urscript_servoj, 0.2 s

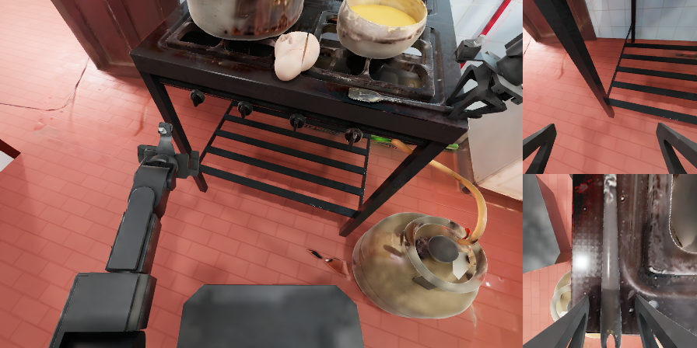R joints -64 55 62 -60 -67 73 62, 589 -377 12, 8 33 -94, 96 -27 -1, 45. L joints 5 -9 -1 85 -1 -1 -33, 599 270 -165, 83 8 -55, -2 -98 -18, 99. Torso joints 120. Base. Camera 216 28 360, 51 0 -86, 0 -100 0
servoj([-1.1088, 0.9524, 1.0893, -1.0390, -1.1670, 1.2662, 1.0869]) # right
rq_move(140) # right
servoj([0.0811, -0.1586, -0.0139, 1.4870, -0.0177, -0.0175, -0.5844]) # left
rq_move(3) # left
set_torso([0.120])
set_base([0.000, 0.000, 0.0000])

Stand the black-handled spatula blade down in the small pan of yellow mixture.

servoj([-1.1081, 0.9515, 1.0873, -1.0373, -1.1669, 1.2683, 1.0868]) # right
rq_move(146) # right
